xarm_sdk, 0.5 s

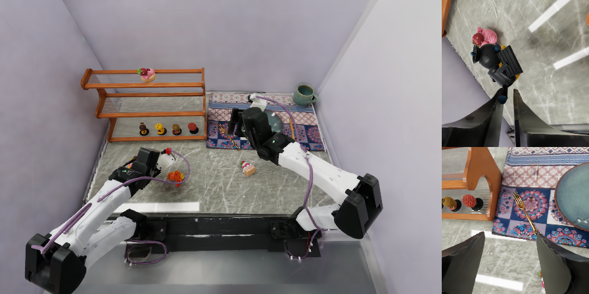R 355 -82 245, 89 20 -40, 11 -97 -23, 68. L 213 309 105, 58 19 -79, -58 -58 -57, 15. Camera -122 8 859, 52 -2 -86, -2 -100 2
right.set_servo_cartesian([355.2, -81.5, 245.3, -149.9, -62.4, -20.6])
right.set_gripper_position(653)
left.set_servo_cartesian([213.2, 309.5, 105.0, -144.2, -13.3, -54.3])
left.set_gripper_position(139)

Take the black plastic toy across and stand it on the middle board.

right.set_servo_cartesian([363.5, 6.8, 252.5, -127.9, -50.0, -29.5])
right.set_gripper_position(652)
left.set_servo_cartesian([244.0, 262.7, 128.8, -139.5, -24.6, -68.5])
left.set_gripper_position(0)
